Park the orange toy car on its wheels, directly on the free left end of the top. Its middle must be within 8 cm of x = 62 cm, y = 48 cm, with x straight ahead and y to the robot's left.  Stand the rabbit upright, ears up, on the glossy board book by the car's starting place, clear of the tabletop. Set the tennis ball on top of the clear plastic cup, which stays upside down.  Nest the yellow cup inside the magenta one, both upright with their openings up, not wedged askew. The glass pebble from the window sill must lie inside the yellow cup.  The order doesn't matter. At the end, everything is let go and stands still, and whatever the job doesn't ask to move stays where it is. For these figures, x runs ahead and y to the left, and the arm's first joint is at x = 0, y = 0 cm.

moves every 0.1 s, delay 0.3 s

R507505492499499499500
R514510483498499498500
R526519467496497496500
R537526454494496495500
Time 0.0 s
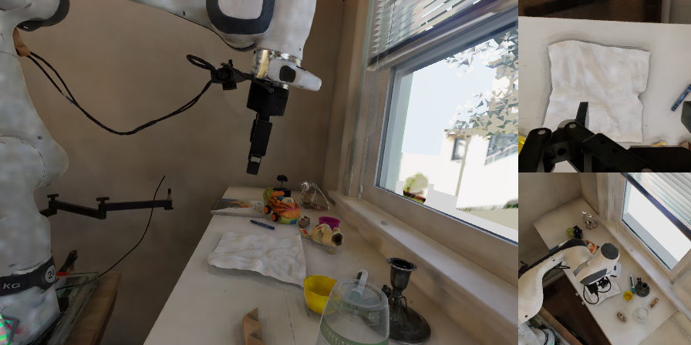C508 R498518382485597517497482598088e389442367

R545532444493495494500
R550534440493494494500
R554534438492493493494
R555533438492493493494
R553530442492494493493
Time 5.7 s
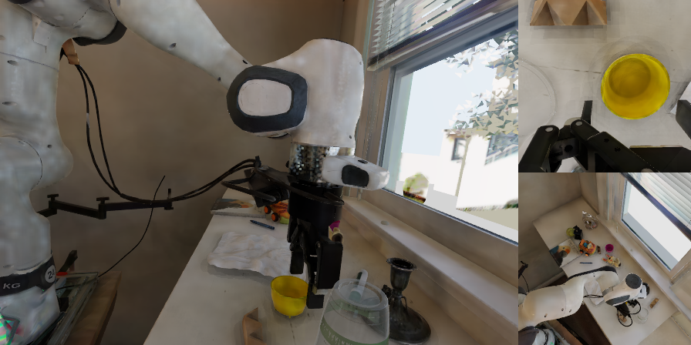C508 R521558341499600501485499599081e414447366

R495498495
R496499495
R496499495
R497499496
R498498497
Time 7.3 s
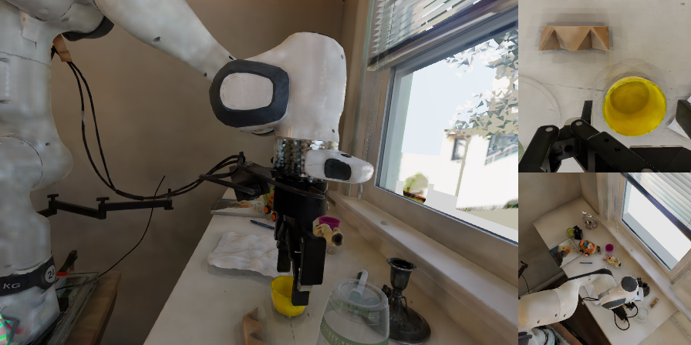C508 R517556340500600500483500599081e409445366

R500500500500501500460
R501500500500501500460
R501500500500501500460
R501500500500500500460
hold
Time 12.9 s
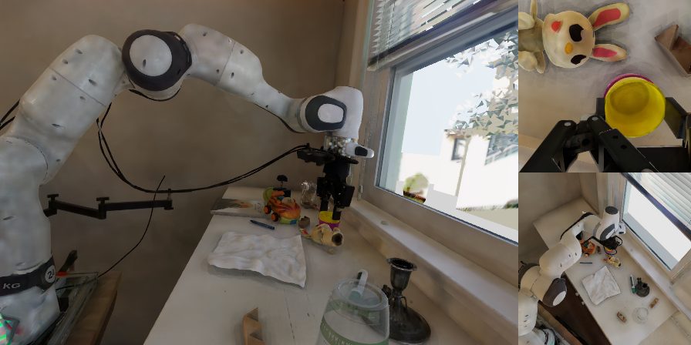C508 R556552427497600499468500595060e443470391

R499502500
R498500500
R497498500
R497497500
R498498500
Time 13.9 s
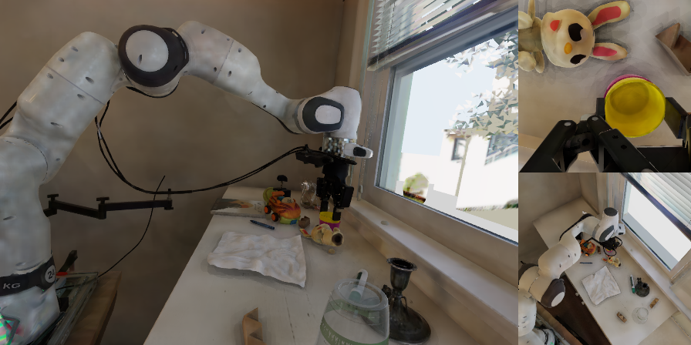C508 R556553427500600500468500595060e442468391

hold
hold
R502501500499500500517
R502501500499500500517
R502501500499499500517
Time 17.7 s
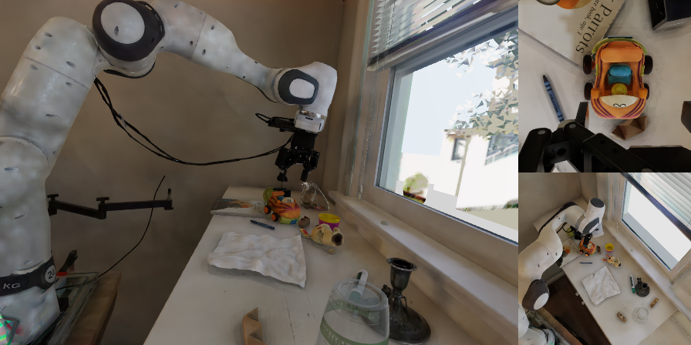C508 R529535448485597516584504555089e428457393

R489500501503503501500
R490501499
R493503499
R497503499
R500503501
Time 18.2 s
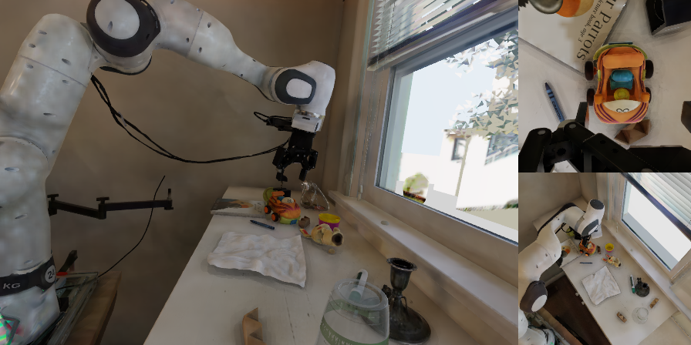C508 R527534449485597520586503552089e426456392

R502502501
R502501502
R502500501
R502500501
R502500501
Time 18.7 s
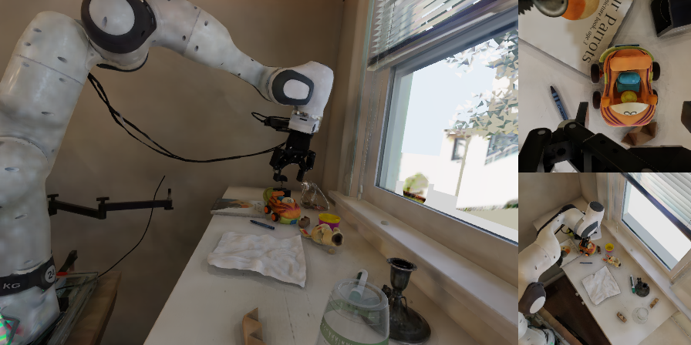C508 R525535448484597520586503551089e425455391

R502500501
R502500501
R502500501
R502500501
R502510503501498500500
R502521504503496500500
R499534507503495500500
R496544507503495501500
R493544506502496501500
R492539506502497500500
R493529504
R493522503
R494512501
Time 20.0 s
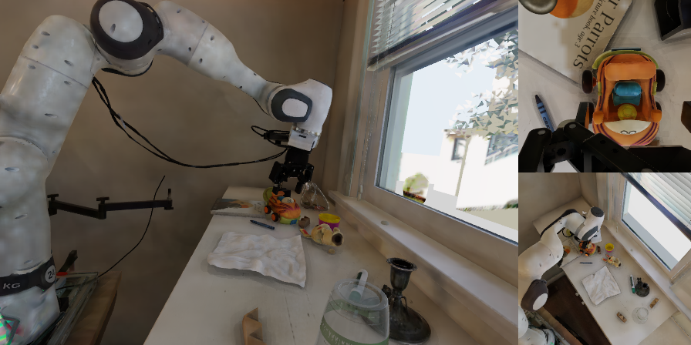C508 R525548452483596522585503553089e427457393

R495506500
R496503499
R496502499
R496502499
R496501499
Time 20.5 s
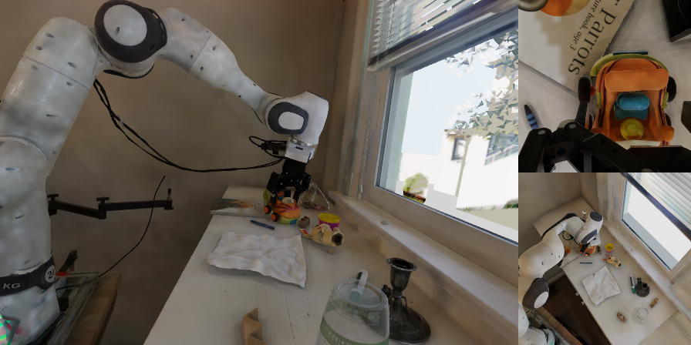C508 R524553453484596522585502553089e428458394

R496500499
R497498499
R498497499
R498497499
R499498499
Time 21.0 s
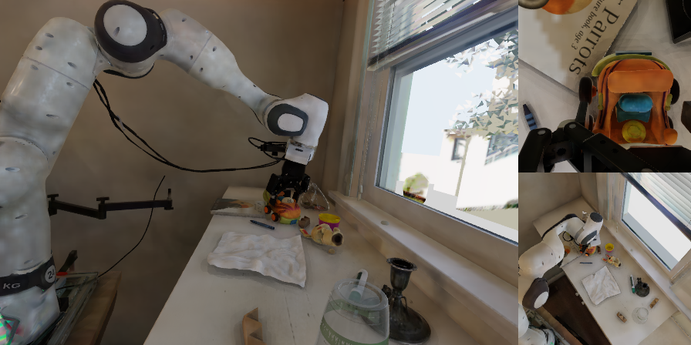C508 R524555453483596523583502555089e428457394

hold
hold
hold
hold
R501501500500500500460
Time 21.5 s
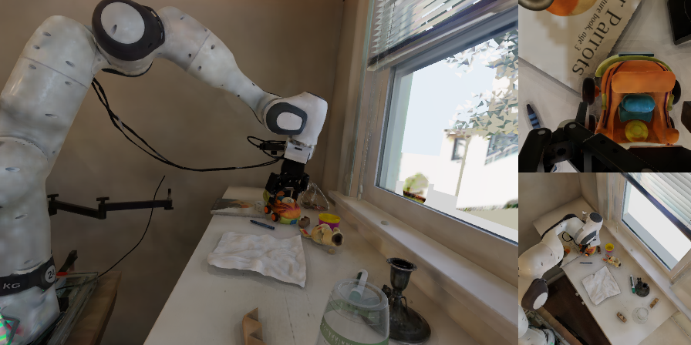C508 R523554453483596523583501555089e427457393

R501500500500500500460
R501500500500500500460
R501500500500500500460
R501500500500500500460
R501501500500500501460
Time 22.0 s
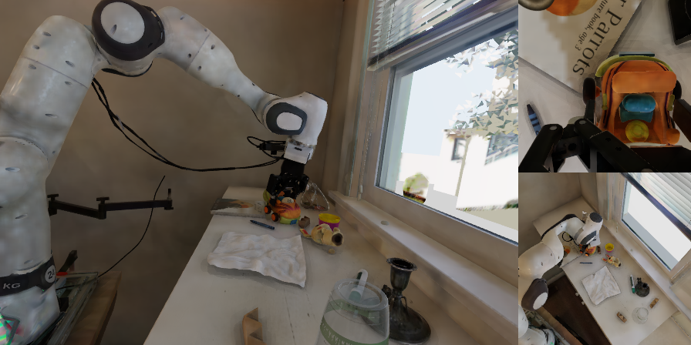C508 R523554453483596523583501555067e427457393

R501501500500500501460
R501501500500500501460
hold
hold
hold
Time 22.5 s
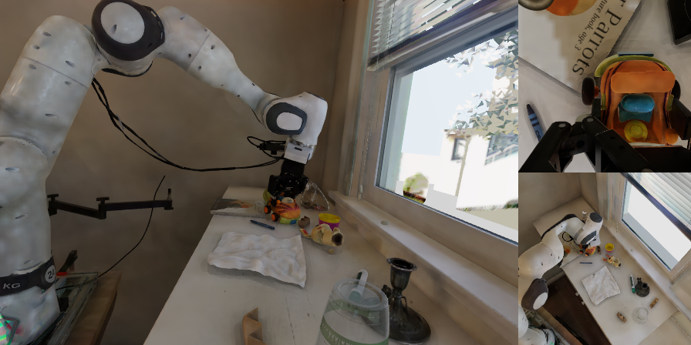C508 R523554452483596523584501555066e427456393

hold
R500488500499499500490
R500475500
R499451501497497499490
R498430500495496497490
R481425509493494495490
R464428520492494494490
R444449532492495495490
R431468540492496495490
R428485543492497495490
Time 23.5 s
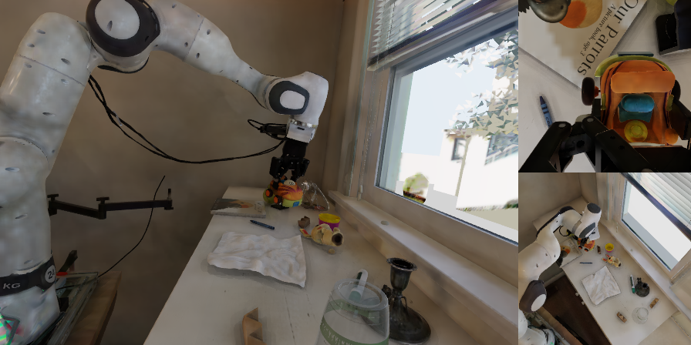C508 R521535456485597520579500561066e423454392

R428495544492497495490
R441499551492497493490
R455499558493497492490
R475499567494497491490
R492499575495497491490
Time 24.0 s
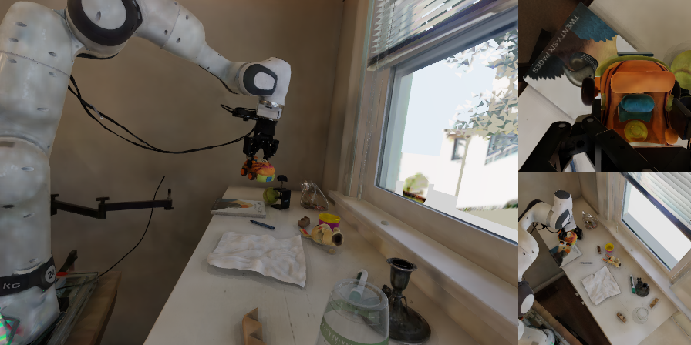C508 R495527476487598511573502568066e413450394

R510501582495497491490
R522504586495498492490
R525519582494498493490
R526532579494498493490
R521550557495500494490
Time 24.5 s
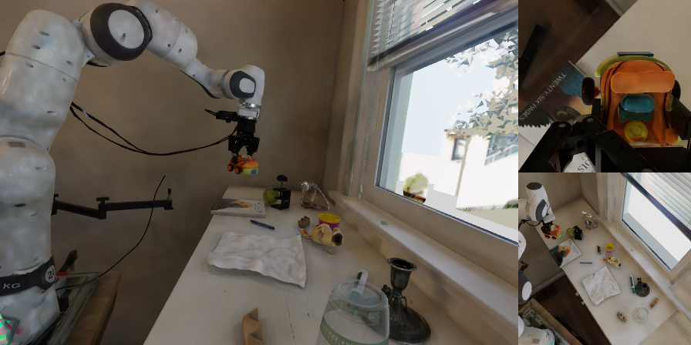C508 R486527503494600506568500574066e414456405

R516562537496501495490
R512555518497502496490
R510541510499502496490
R508524506500502495490
R506515503500502495490
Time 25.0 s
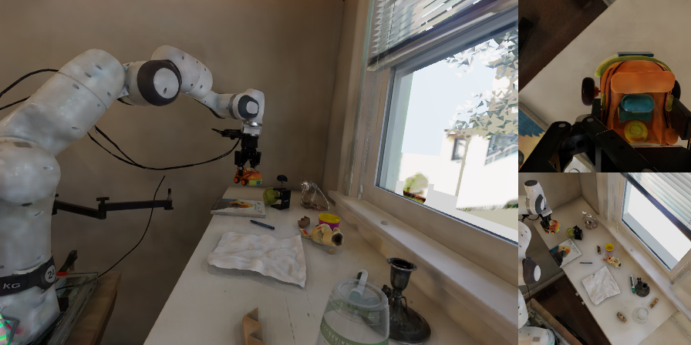C508 R491548522496600501565502576066e423473422

R505506501500502495490
R504501500499502495490
R504500500499502496490
R503500500499502496490
R503500500499502496490
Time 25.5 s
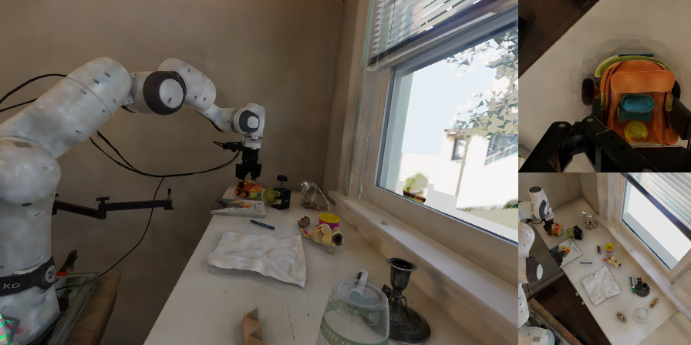C508 R492556523496600501565502576066e425477425

R504500500499502496490
R503499500499502496490
R501499500500501497490
hold
hold
R500500498
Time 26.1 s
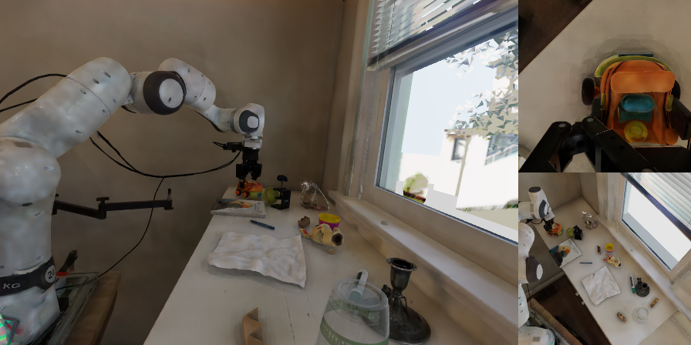C508 R493556524499600500566501575066e425477425

R500500498
hold
hold
hold
hold
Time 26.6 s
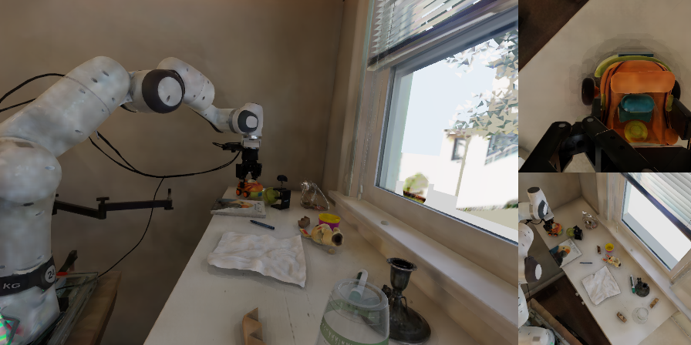C508 R493555524500600501566499575066e424477425

hold
hold
R499500499499500500517
R499500499499500500517
R499500499499500500517
R499500500500500500512
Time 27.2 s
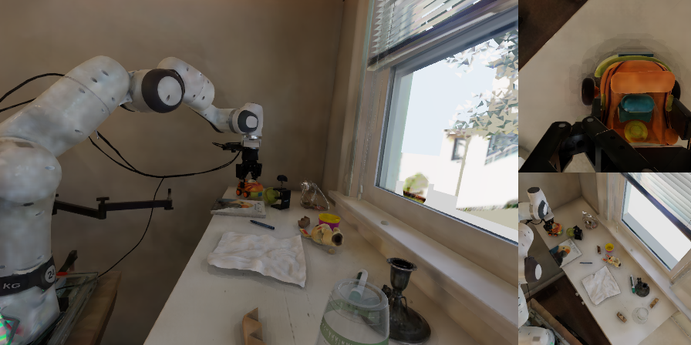C508 R493555523500600501566499575066e424476425

R499498501
R500497501
R500497501
R500497501
hold
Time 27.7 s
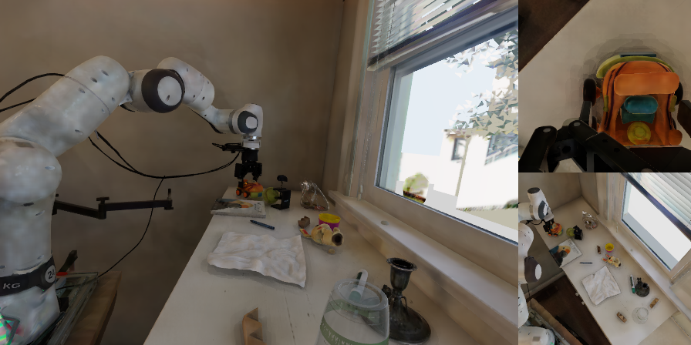C508 R493556523500600500566500575083e424476425

hold
hold
hold
R500488500
R500475500
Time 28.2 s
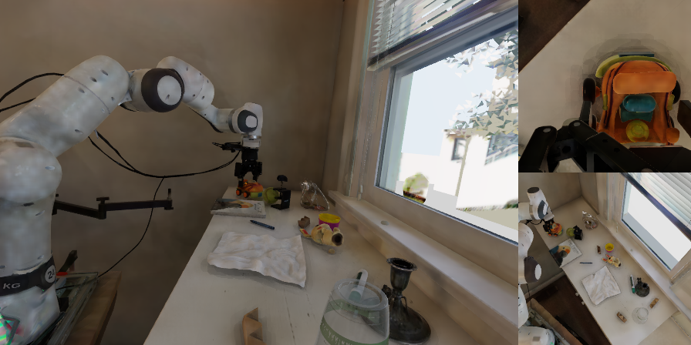C508 R493555523500600501566499575083e423476425

R504459495495501495500
R508446489489502491500
R524454471486503487500
R538467456485504486500
R546484446486503488505
R548494441488503491505
R537500450491502494505
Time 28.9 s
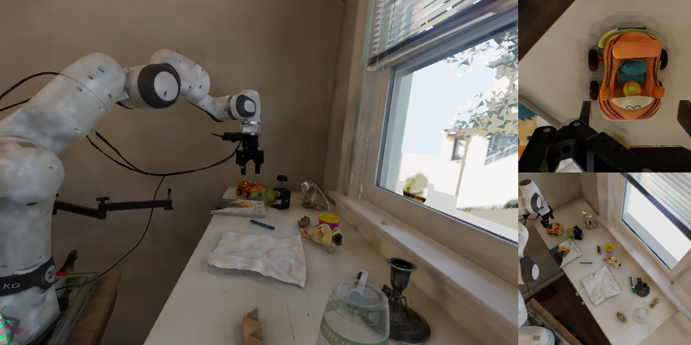C508 R498539517513599490568498574083e422474424

R526501460493500497500
R513501477496498499500
R505500489498497500500
R501501497500496501500
R501501499500496501500
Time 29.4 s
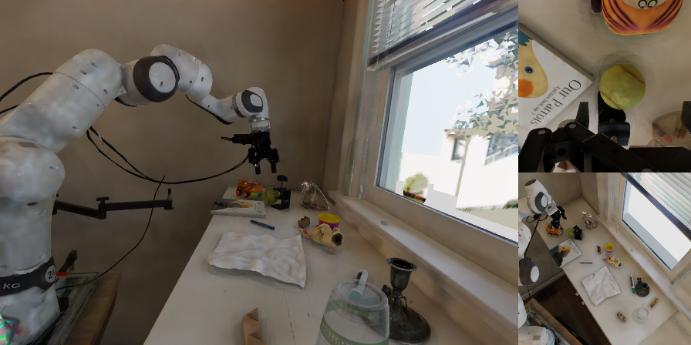C508 R513538499522595478572500569088e422472422

R501501500500496501500
R501501500500496501500
R501501500500497500500
hold
hold
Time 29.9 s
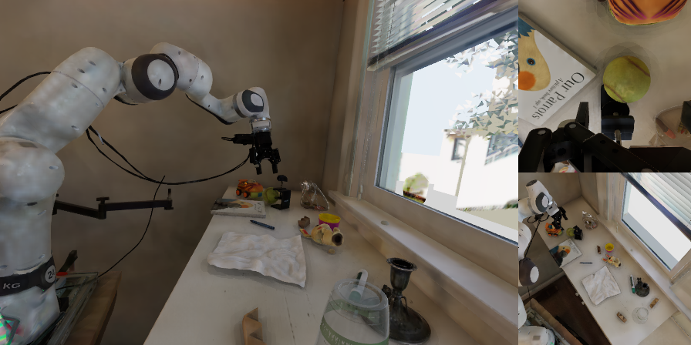C508 R513538499522595478571500570088e422471421

hold
hold
hold
hold
hold
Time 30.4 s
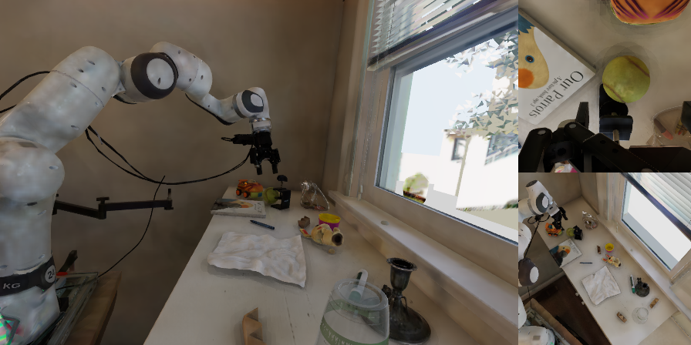C508 R513538498522595478570500572088e422470421

R502511499
R505521497
R508536494
R511547492
R511546492
R510542493
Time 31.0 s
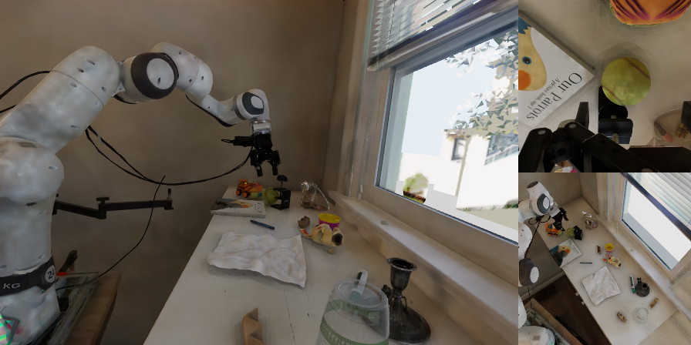C508 R514542498522595479569500572088e422470420

R508532496
R507524498
R505514500
R505507501
R504504502
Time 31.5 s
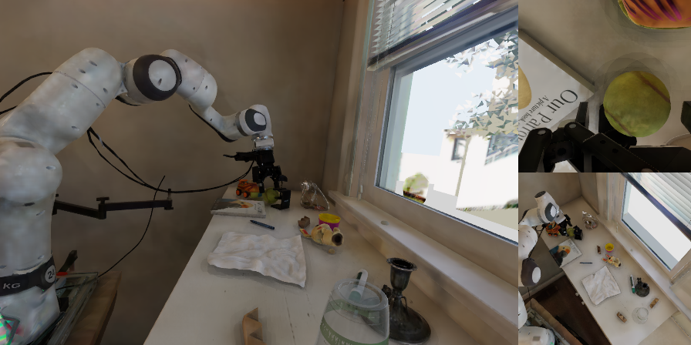C508 R517556495522595478569501573088e424471420

R504502502
R504503502
R504503502
R504503502
R504502502
R504501502
R504500502
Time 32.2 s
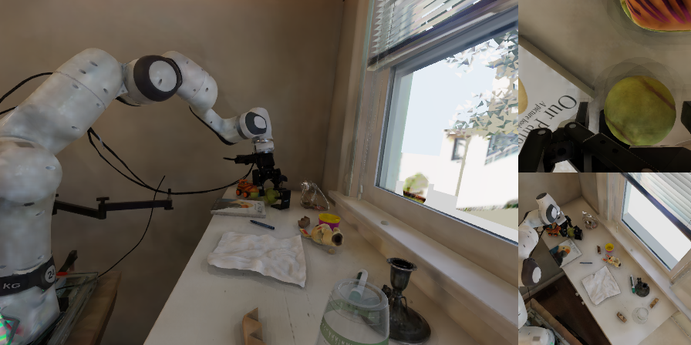C508 R517558494522595478569501572088e424472420

R503499502
R503498501
R501499501
hold
hold
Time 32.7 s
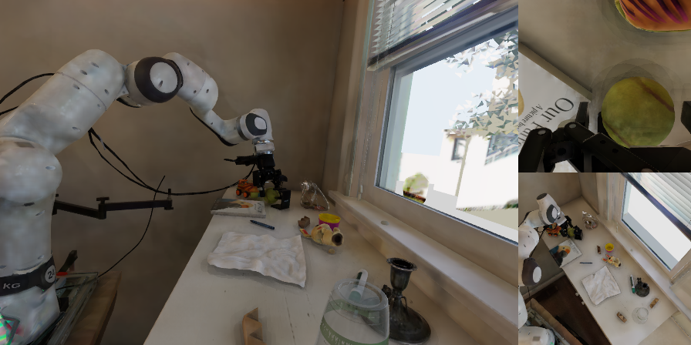C508 R518558495522595478570500572088e424472421

hold
R498499499
R498499499
R498499499
R498499499
R498499499
R498499499
R499500498
R499500498
R499500498
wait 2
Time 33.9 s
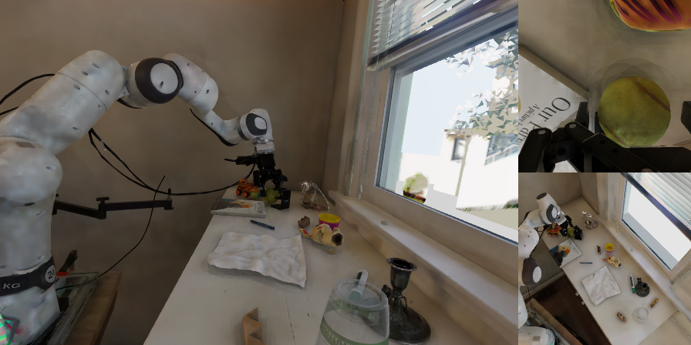C508 R518558495523595478570500572088e424473421

hold
R499499500500500501460
R499499500500500501460
R499499500501500501460
R500500501501500501460
R500500501501500501460
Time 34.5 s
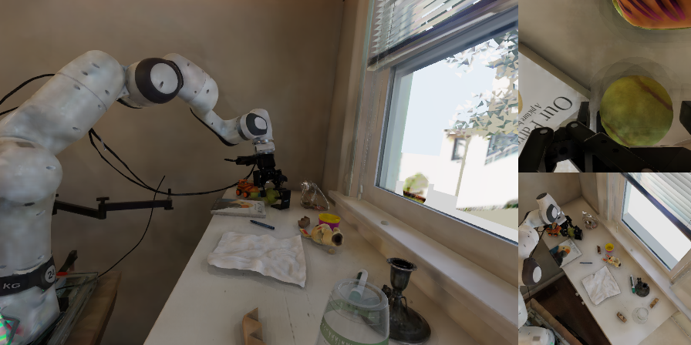C508 R518558495522595478570501571077e424473421

R500500501501500501460
R500500501501500501460
R500500500500499500460
hold
hold
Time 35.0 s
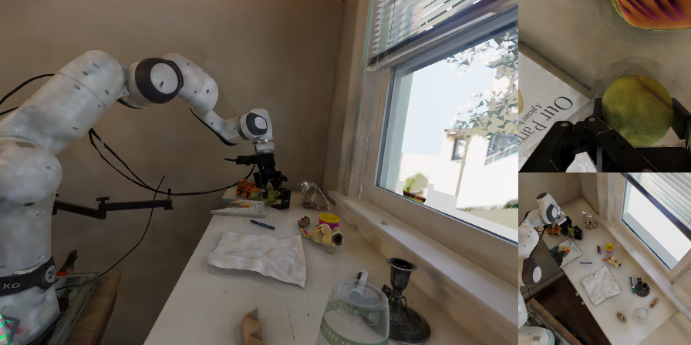C508 R518558495522595478570500571064e424473421

hold
hold
R496489502500500500490
R491477504
R479456507501500501490
R467439510502500502490
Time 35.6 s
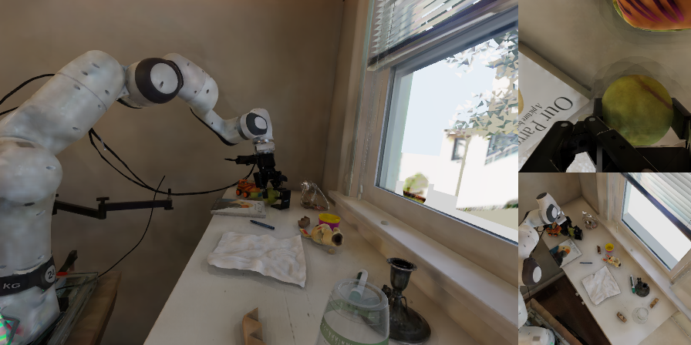C508 R518558495522595478570500572064e424472421

R459428501503499503490
R456424491504499504490
R464436463504499504490
R472452439503500504490
R481473419502500504490
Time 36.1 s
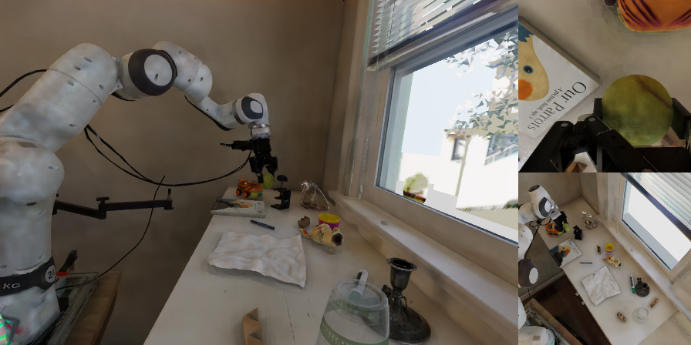C508 R509538497521596481570500572064e419466416

R486488407502500505490
R490497404503500504490
R492501406505499503490
R493502408506499503490
R493502411506498502490
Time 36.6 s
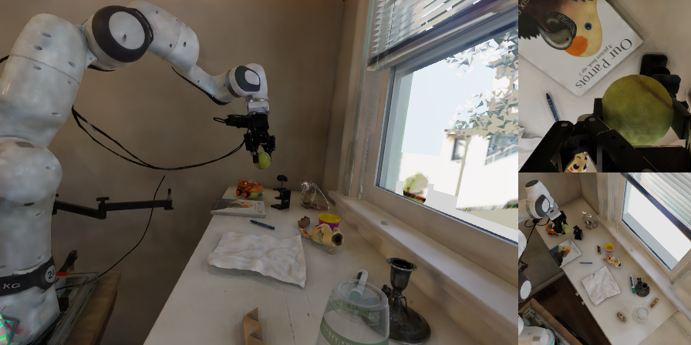C508 R506523472516597482570502572064e411452399

R495502413506498502490
R497502414506498501490
R500503416506499501490
R502503417506499501490
R504503418506499500490
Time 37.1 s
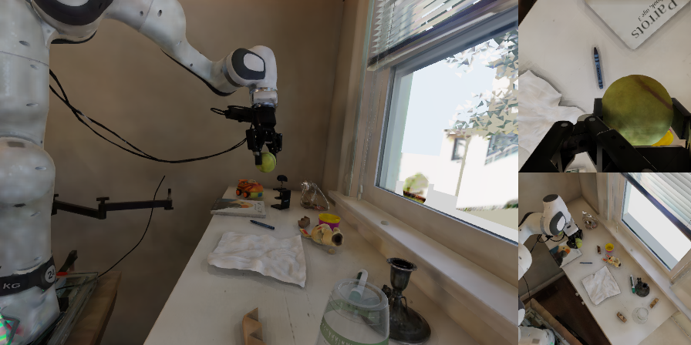C508 R508521437511598485569504572064e402444381

R506503420506499500490
R508504421506499500490
R509504421505499500490
R512504422505498500490
R514504422505498500490
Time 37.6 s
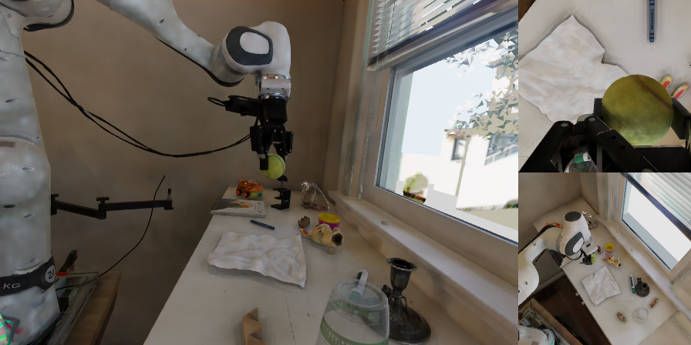C508 R512520403507599489569503572064e395442369

R515504423504499500490
R517504422504499500490
R520502422503499500490
R524501421503500500490
R527501419
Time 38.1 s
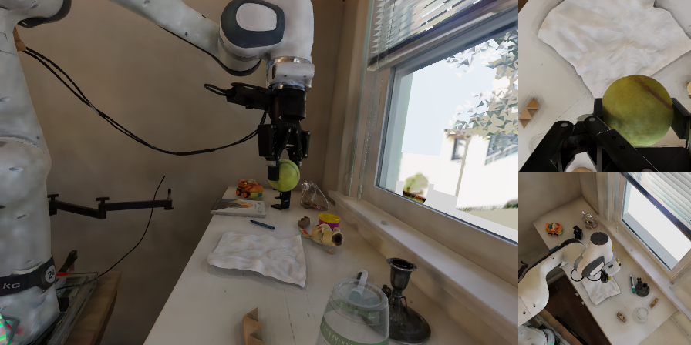C508 R515521370503600494568502573064e394442364

R528502418501500500490
R528503417
R528503415499500502490
R527502419499500503490
R526502423498500504490
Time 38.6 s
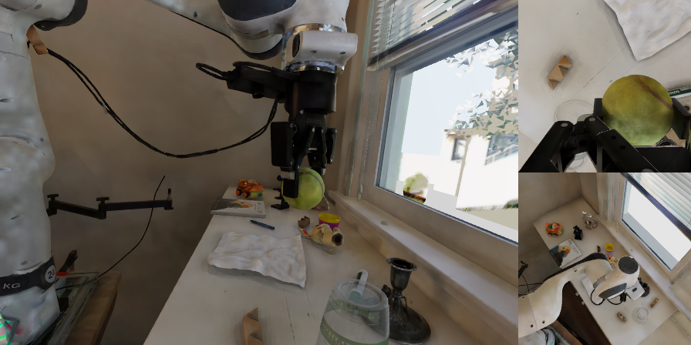C508 R520521339504600500568498573064e401444363

R523505441498499504490
R519508458498499504490
R514507477498500504490
R510504488498500503490
R507501494
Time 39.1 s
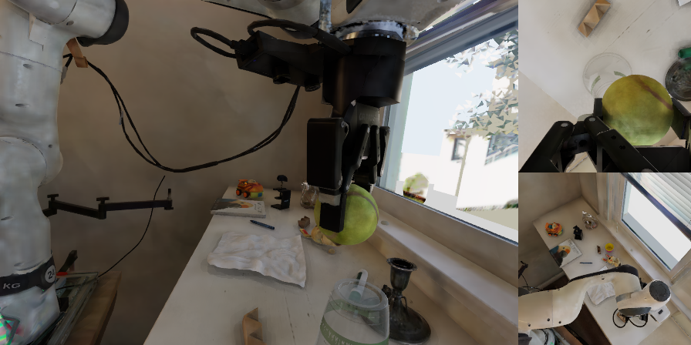C508 R526522313502600502567497574064e415447365

R505499496
R503499496
R502499496
R502500496
R502501497
